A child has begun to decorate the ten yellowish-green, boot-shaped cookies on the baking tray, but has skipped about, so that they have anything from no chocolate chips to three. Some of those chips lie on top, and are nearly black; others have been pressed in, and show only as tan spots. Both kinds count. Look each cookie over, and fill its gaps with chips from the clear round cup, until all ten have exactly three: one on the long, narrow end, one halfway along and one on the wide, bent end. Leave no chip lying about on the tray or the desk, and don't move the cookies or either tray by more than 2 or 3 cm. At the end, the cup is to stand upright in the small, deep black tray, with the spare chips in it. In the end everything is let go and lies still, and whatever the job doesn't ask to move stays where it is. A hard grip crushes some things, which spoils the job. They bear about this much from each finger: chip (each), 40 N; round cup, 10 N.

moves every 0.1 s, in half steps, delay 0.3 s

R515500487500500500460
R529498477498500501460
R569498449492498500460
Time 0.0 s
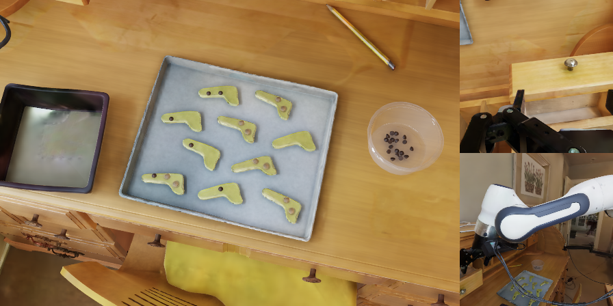C569 R434643370499592538404488526083e467574230

R605496422485496500460
R640498402477494500460
R659500388471492502463
R668508383467490501471
R669516385466490504480
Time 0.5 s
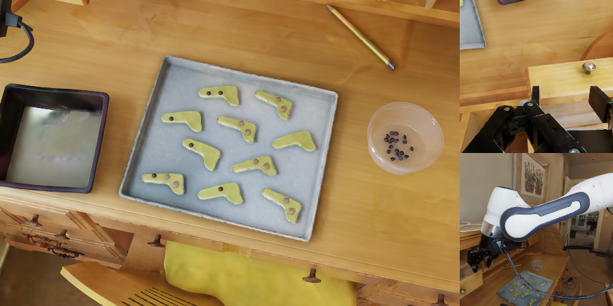C569 R449644364501595532404492527040e472568226

R665524394464490504489
R664530405464490504500
R657532417468490503500
R652532429470490502500
R621524442478492504500
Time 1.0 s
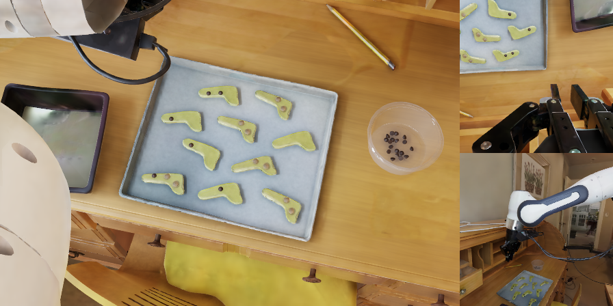C569 R480648349502599514403498525016e482561222

R591518455487492504500
R548510472493494504500
R515504481497496503500
R496500487
R493496490
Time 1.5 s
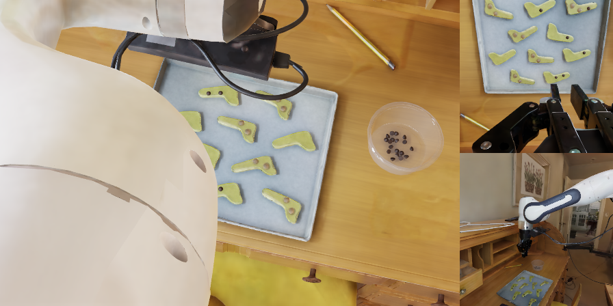C569 R505653340502600501403502522016e489560223

R491496490
R491496490
R493494490
R495494491
R498494492
R500496494
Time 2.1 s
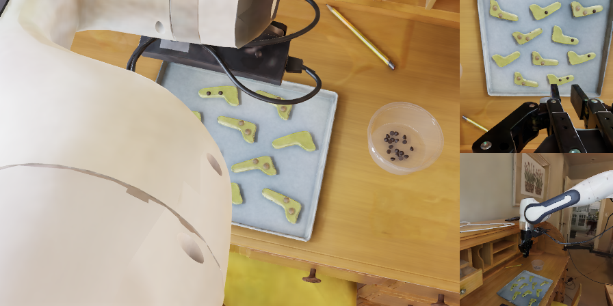C569 R505654340501600500402501522016e490560223

R501498496
hold
hold
hold
hold
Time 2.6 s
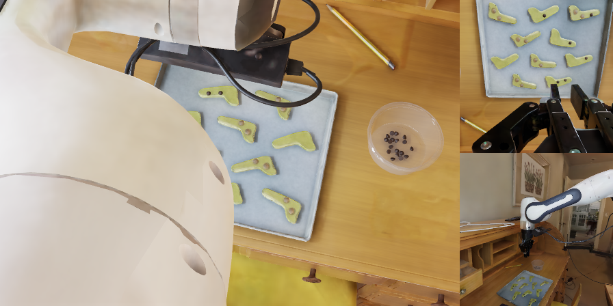C569 R504653338500600500402500521016e490559222

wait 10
R516508504
R530514504
R569530501502510499500
R601546502506522498500
R623556502512542497500
R634562503517560495500
R631562500521574492500
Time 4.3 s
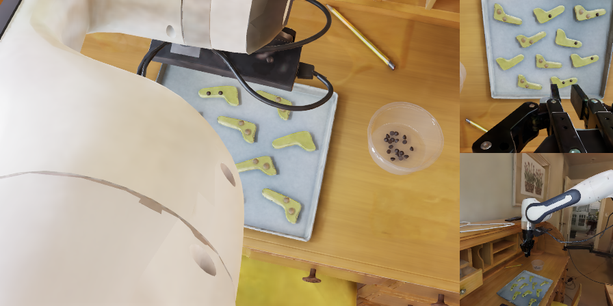C569 R514656338501600501404501527016e491560223

R625560500520580490500
R620558497519582488500
R618556499519582486500
R618558499516584483500
R619558501515584481500
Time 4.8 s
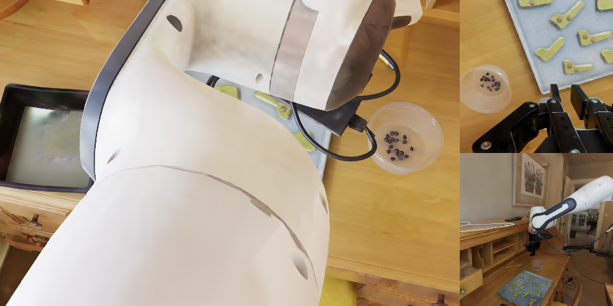C569 R537665337508599509421501562016e493562225

R617560502513584480500
R618562504512582478500
R619568508510580476500
R623572515507580475500
R614580519504562478500
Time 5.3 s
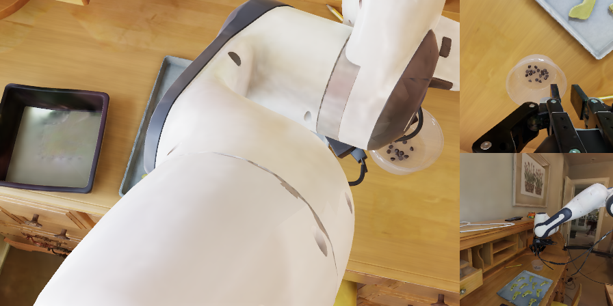C569 R559675333523597508462501593016e493568231

R607590524503542482500
R575586522501524489500
R550576521502514493500
R527552521503508497500
R510532522504504499500
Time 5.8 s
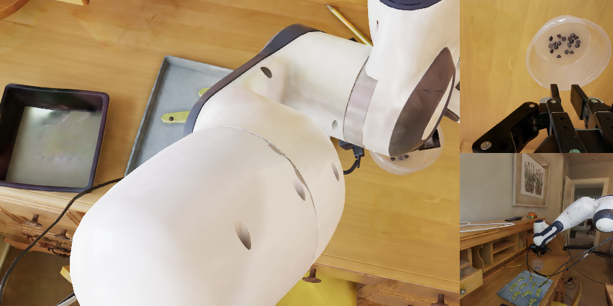C569 R579689332535594499497502600016e493581241

R504518522
R504510520
R505510517504504501500
R504512513504504501500
R503514512
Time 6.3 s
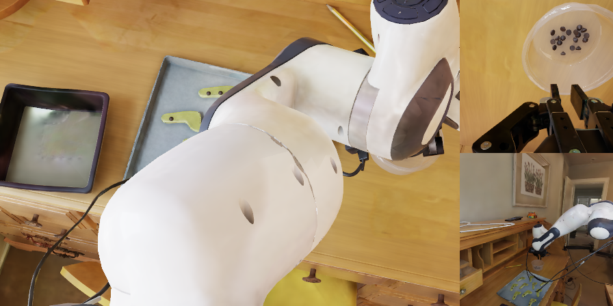C569 R581692333537593499498502600016e494586244

R504512507
R504508505
R501502504
hold
hold
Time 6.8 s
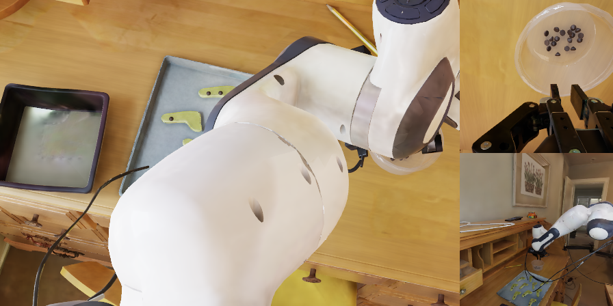C569 R582694335536593500500500600016e495587244

hold
R499498496
R499498496
R499498496
R499498496
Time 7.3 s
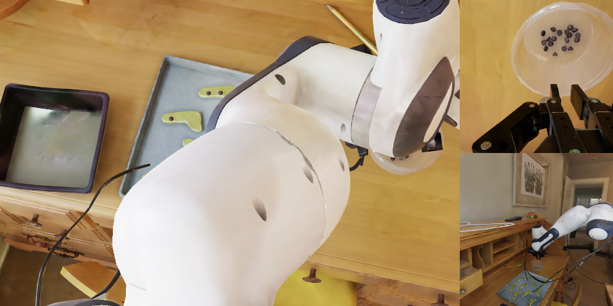C569 R582694335537593500500500600016e495588245

R499498496
R499498496
R499498496
R499498496
R499500496
R499500496
R499500496
R499500496
R496512495
R496524495
R496546495
R497566497
R500570500
R503568503
R506554507
R507540509
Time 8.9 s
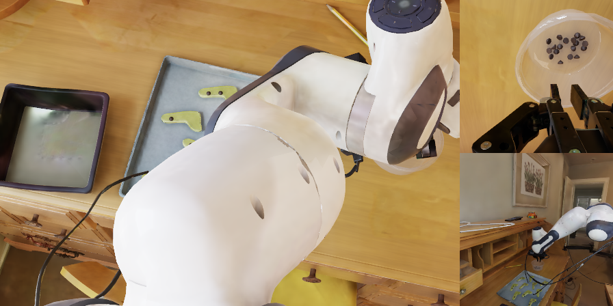C569 R580700334537593499500501600016e495590246

R507524510
R506514513505502505500
R506510515505502505500
R506508515505502505500
R504508515504500505500
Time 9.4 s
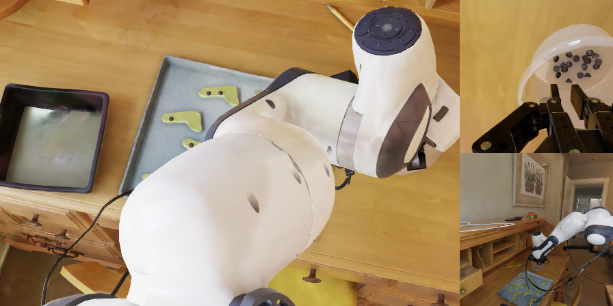C569 R580707333538593498500502600016e495593247

R502508516504500505500
R504508513
R505506509
R504506505
R501504502
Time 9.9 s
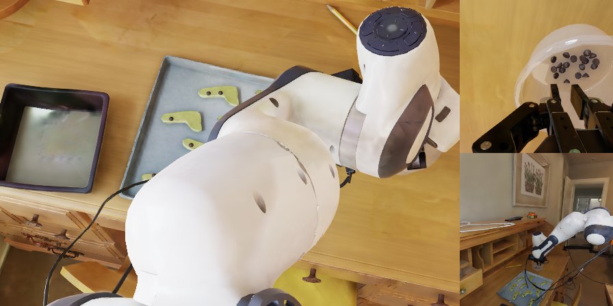C569 R581707334536593499501500600016e496594247

hold
hold
hold
R499498496
R499498496
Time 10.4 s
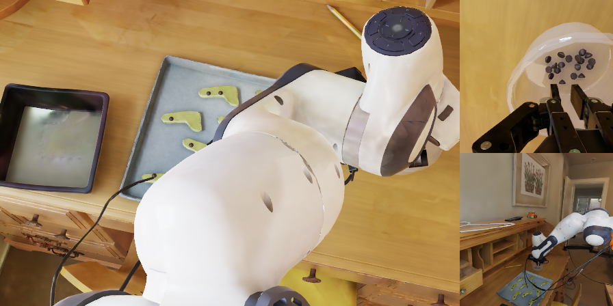C569 R581708335536593500500500600016e497595248

R499498496
R499498496
R499498496
R499496498
R499496498
R499496498
R499496498
R499496498
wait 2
R499500498
R502502499
R502506499
R502508499
R502512499
R502514499
R502514499
R502516499
R502516499
R502518499
R502518499
R502520501
R502518501
R501516502
R501516504
R501514504
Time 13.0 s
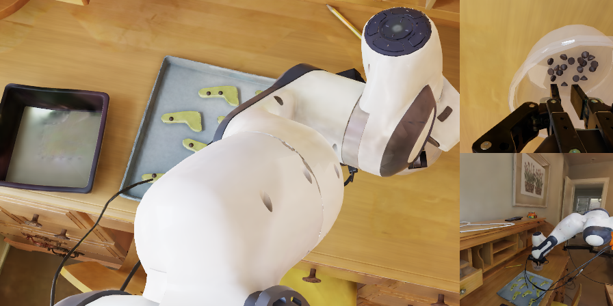C569 R581709334535594499500501600016e497595248

R501514504
R502510506
R502506508
R504502507
R504500505
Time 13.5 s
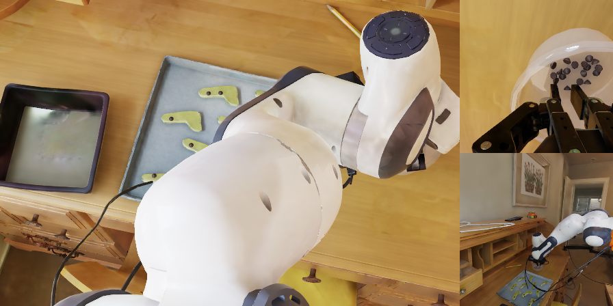C569 R581711334535594498500502600016e497596248

R503500503
hold
hold
hold
hold
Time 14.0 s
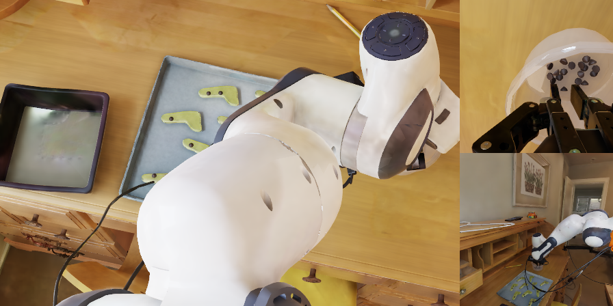C569 R581711335535594500500501600016e497596248

hold
R499502498
R499504498
R499504498
R499504498
R499504498
R499504498
R499504498
R499504498
R499504498
R499504498
R499504498
R499504498
R499496498
R499490498
R499490498
R499490498
R499490498
R499490498
R499490498
R499490498
R499490498
R499490498
R499490498
R499490498
R499494496
R499496496
R500498494
R500500494
R500500492
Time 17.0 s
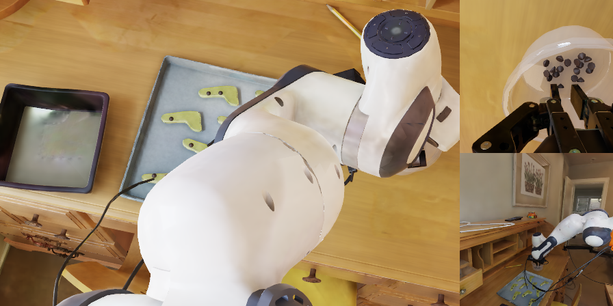C569 R581710335535594500500500600016e498596248

R498500494
R499500496
hold
hold
hold
R498502499
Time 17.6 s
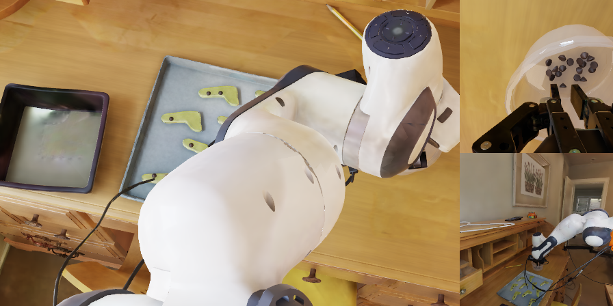C569 R581710335535594499500501600016e497596248

R498506499
R502506499
R506506500
R507504502
R507504502
R505506503
R505510503
R505508503
R505508503
R505508505
R505508505
R505508505
R505508505
R504508505
R504506505
R504506507
R502502508
R503502510
R502502508
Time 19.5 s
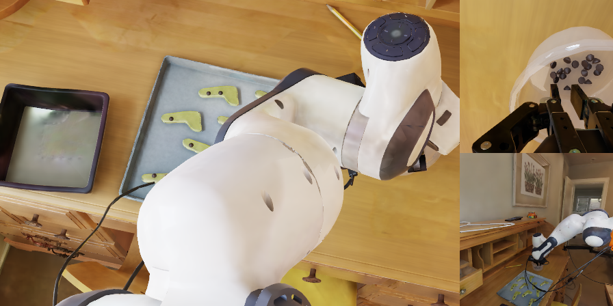C569 R581711333535594499500502600016e497596248

R500502508
R500502506
R497502505
hold
hold
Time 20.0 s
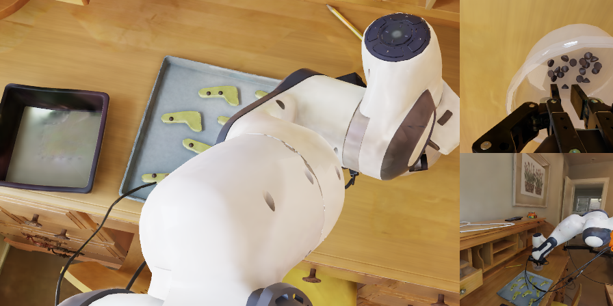C569 R582711334536593499500501600016e498597248

hold
hold
R498502499500500500484
R498502499500500500484
R499502498500502500487
R499502498500502500494
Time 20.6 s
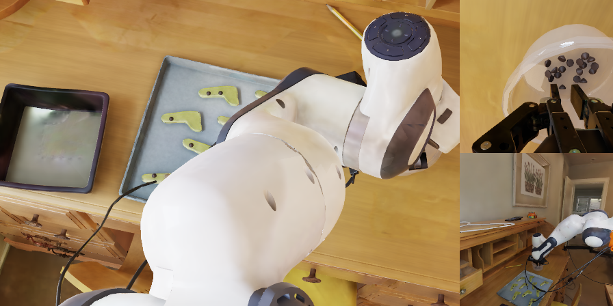C569 R582711335536593500500501600010e498597248

R499502498500502500494
R499502498500500500494
hold
hold
hold
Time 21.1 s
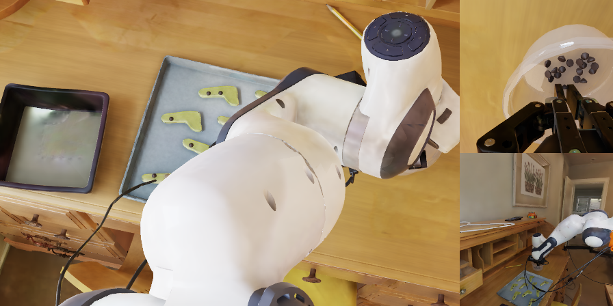C569 R582711335536593500500500600006e497596248

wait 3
R499484498
R499466498
R497428497
R495392495
R462382482498494501494
R425388463497486503494
R380424443494462508494
R352454426491440513494
R339478417492426515494
R333490412490418517494
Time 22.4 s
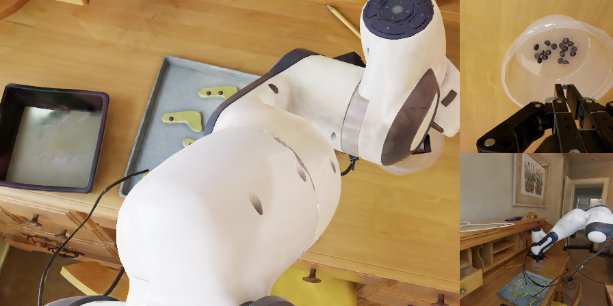C569 R576698337536593503495498600006e494587244

R332492413491414519494
R332490415491412519494
R337494418490416517494
R344498422492420515494
R381510434495442510494
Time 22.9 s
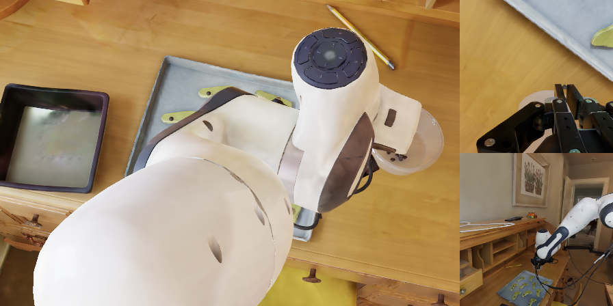C569 R547700328524596513450501587006e489573235

R418520445497464505494
R459522460498480501494
R486522473500488500494
R501510483500492500494
R509502489500494500494
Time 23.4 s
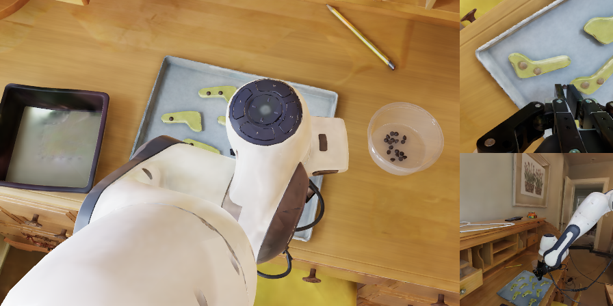C569 R523706319513598515425500567006e489565229

R510496493
R509492495
R505492496
R505492495
R503492495
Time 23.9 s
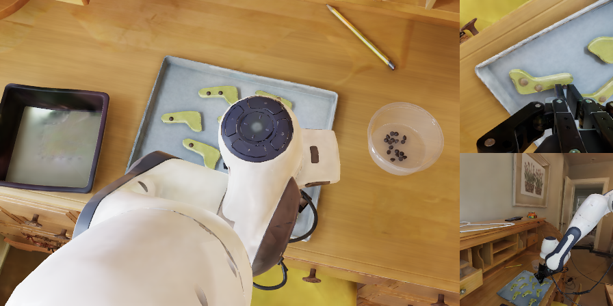C569 R523708317513598515424500565006e489566229

R503494495
R498494494
R498494494
R496494495
R497494497
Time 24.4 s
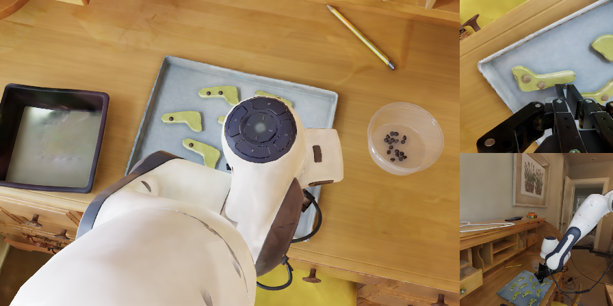C569 R524708317513598515423500564006e489566229

R498496499
hold
hold
hold
hold
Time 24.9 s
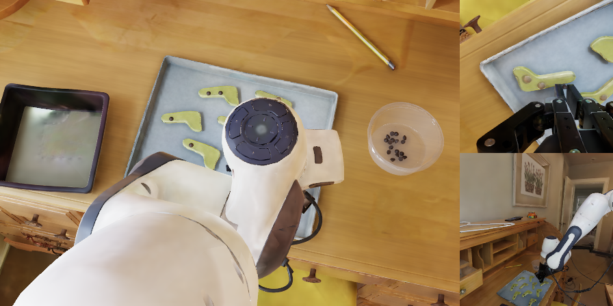C569 R523707317512598515423500564006e489565228

R501508502
R499512504
R499514504
R501516504
R503516503
R504516505
R505514505499500498514
R504512507499500498510
R506494507501500498510
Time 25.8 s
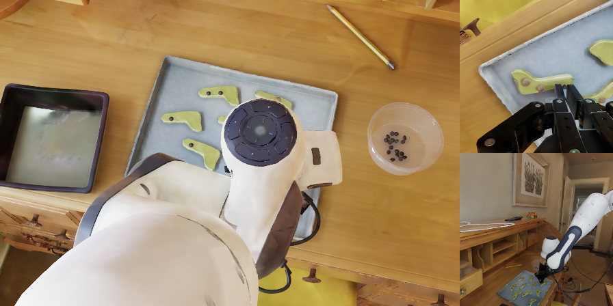C569 R523707316512598515423500564006e490565228

R506476507
R535456519501504498500
R565438531503508495500
R611432547506518492500
R644436561507526490500
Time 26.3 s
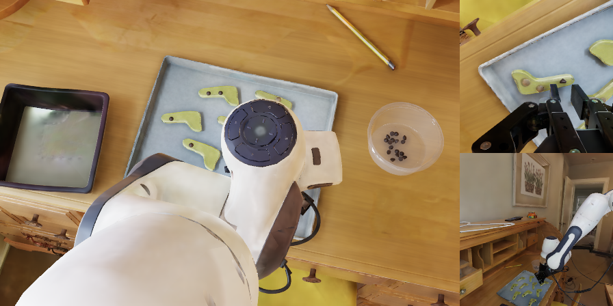C569 R524706317512598516423499564016e490565228

R665448569507532488500
R673460575506536486500
R676472583506536484500
R675482587505536482500
R660496585504530484500
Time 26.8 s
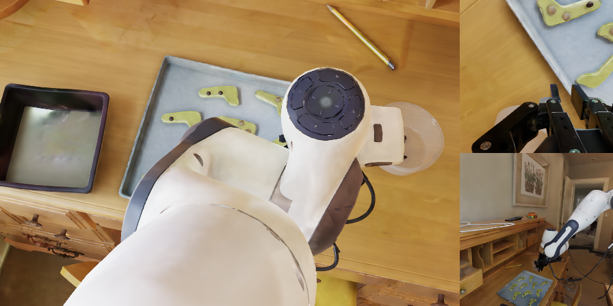C569 R548694325519596521433498574016e495565229

R645506583501522489500
R600524567500514492500
R565538552499508496500
R528536538498506499500
R504528530
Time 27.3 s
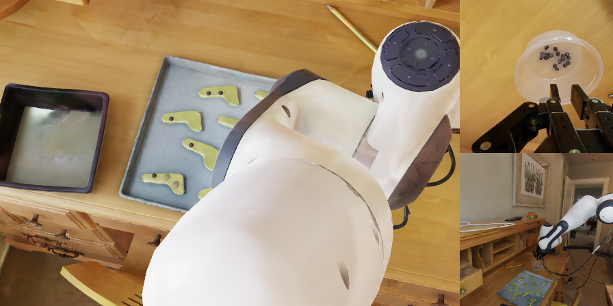C569 R577690336529593520445499584016e501574236

R497514526
R496504522
R497502518
R498502515
R500504508
